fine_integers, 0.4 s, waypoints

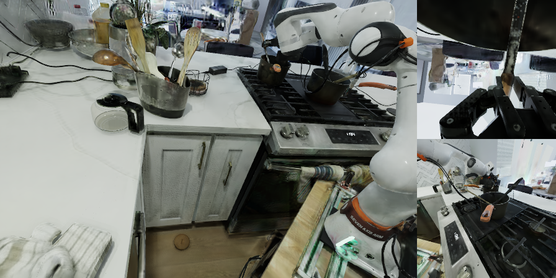R 736 -535 192, 80 -41 -44, 42 90 -6, 20. Camera 214 620 451, 43 -65 -63, -74 -65 16
73614,-53503,19210,4059,20045,-3384,2048

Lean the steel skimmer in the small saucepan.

73538,-53565,19454,4066,19999,-3420,2
